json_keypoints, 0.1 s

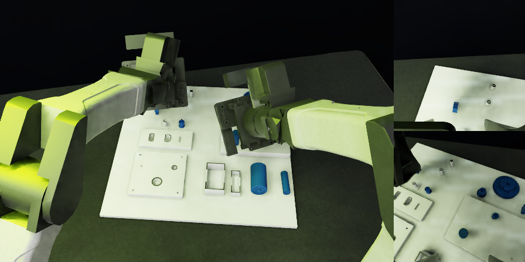R 382 -183 69, 69 12 -71, 17 -99 0, 74. L 526 -23 75, 78 -8 -62, -9 -100 2, 74. Camera -131 12 717, 65 -12 -75, -19 -98 0
{"right": {"points": [299.1, -197.5, 153.7, 374.3, -136.4, 68.7, 390.3, -229.1, 68.4]}, "left": {"points": [432.0, -13.2, 149.1, 521.5, -70.1, 75.9, 530.0, 23.5, 73.9]}}

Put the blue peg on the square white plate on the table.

{"right": {"points": [298.6, -197.9, 154.5, 373.7, -136.6, 69.6, 389.8, -229.2, 69.0]}, "left": {"points": [429.2, -13.8, 138.4, 517.1, -68.1, 61.4, 524.8, 25.6, 61.6]}}
